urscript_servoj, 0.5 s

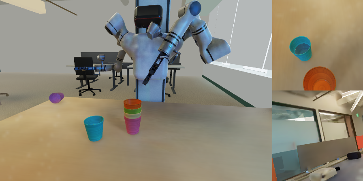R joints -77 107 -106 -66 -145 77 209, -57 -549 230, 63 -77 2, -76 -63 -17, 63. L joints -51 -108 90 115 118 109 -158, 281 -2 226, 12 -50 -86, -99 0 -14, 64. Camera 835 38 341, -95 -15 -28, -15 99 0
servoj([-1.3392, 1.8595, -1.8489, -1.1598, -2.5270, 1.3388, 3.6461]) # right
rq_move(4) # right
servoj([-0.8899, -1.8896, 1.5711, 2.0059, 2.0575, 1.9098, -2.7586]) # left
rq_move(0) # left

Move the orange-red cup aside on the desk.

rq_move(1) # right
servoj([-0.8592, -1.9364, 1.6476, 1.9614, 2.1418, 1.8395, -2.7140]) # left
rq_move(156) # left
